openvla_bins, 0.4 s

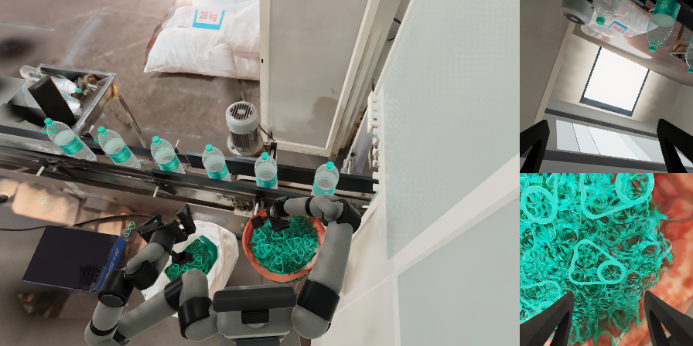R 73 223 1267, 1 55 83, -35 -78 52, 58. L -240 110 807, 0 -57 82, -92 33 22, 89. Camera 1273, -1 -54 -84

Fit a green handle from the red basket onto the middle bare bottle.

127 134 136 128 128 129 164 128 128 128 128 128 128 253
